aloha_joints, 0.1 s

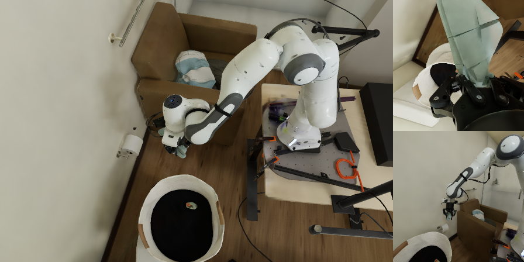R joints 2 22 13 -121 9 141 -113, 553 174 93, -4 15 -99, -86 -51 -4, 46. Camera 439 621 1191, 4 -45 -89, -100 -9 0
[0.033, 0.380, 0.234, -2.106, 0.152, 2.468, -1.964, 0.52]

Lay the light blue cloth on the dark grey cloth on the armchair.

[-0.088, 0.297, 0.192, -2.217, 0.212, 2.500, -2.085, 0.08]
